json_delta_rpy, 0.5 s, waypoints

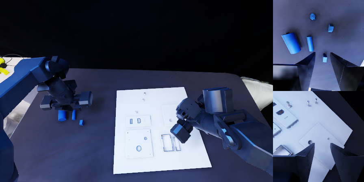R 371 -158 97, 53 22 -82, 67 -69 25, 35. L 399 302 72, -7 -1 -100, 11 -99 0, 32. Camera 186 22 548, 55 2 -84, 1 -100 -1

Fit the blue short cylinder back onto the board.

{"right": {"position": {"x": 8.0, "y": -128.1, "z": -42.5}, "rotation": {"roll": 4.8, "pitch": 13.2, "yaw": -42.4}}, "left": {"position": {"x": 0.0, "y": 0.0, "z": 0.1}}}
